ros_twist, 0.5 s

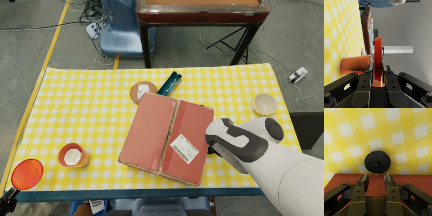R 395 -269 88, 8 25 -97, -95 30 0, 30. L 205 532 154, 87 -49 0, 0 0 100, 14. Camera 228 -34 876, 40 0 -91, -1 -100 -1

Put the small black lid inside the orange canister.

right_twist: {linear: {x: 0.000, y: 0.000, z: -0.057}, angular: {x: 0.01, y: 0.00, z: 0.00}}
right_gripper: {position: 0.030}
left_twist: {linear: {x: 0.000, y: 0.000, z: 0.000}, angular: {x: 0.00, y: 0.00, z: 0.00}}
left_gripper: {position: 0.000}
